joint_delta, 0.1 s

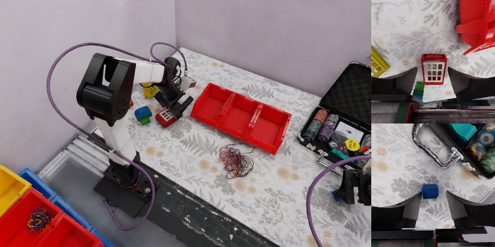R joints -16 93 52 -28 -21 -43, 322 -358 37, 44 25 -86, 51 -86 1, 68. L joints 7 97 59 -34 8 24, 325 335 36, 32 -10 -94, -31 -95 0, 90. Camera -118 8 706, 50 29 -81, 50 -86 0

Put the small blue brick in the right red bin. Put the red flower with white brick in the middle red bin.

R504498479511493491499 L492511500512494499501
